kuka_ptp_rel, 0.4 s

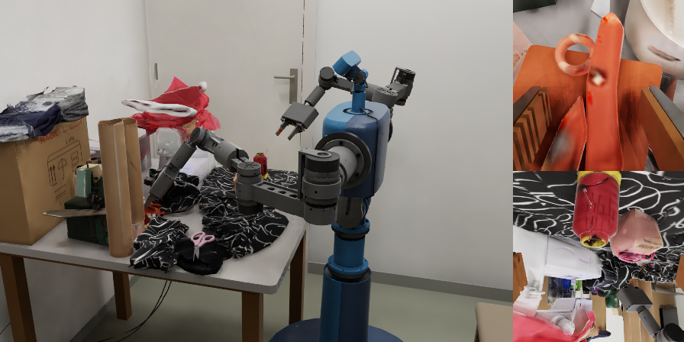R joints 14 -7 -103 -49 -73 -54, 385 -435 165, 40 66 -64, -85 52 0, 68. L joints 0 109 -21 -57 73 -65, 644 197 73, 56 20 -80, 34 -94 0, 39. Camera -337 1655 812, 35 -87 -34, -93 -38 0

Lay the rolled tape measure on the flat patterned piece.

L: PTP_REL {A1 -1.86, A2 -6.09, A3 -17.18, A4 4.45, A5 7.14, A6 -9.46}
L: GRIP(38.6)
